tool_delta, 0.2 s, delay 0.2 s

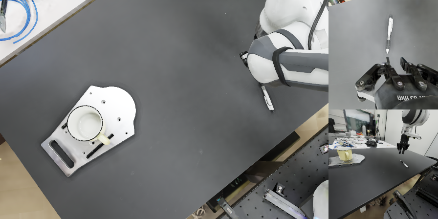R 265 900 269, 6 99 -14, -91 -1 -42, 37. Camera 989, 0 99 15, 100 0 0

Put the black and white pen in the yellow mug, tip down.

R514488504499499509499
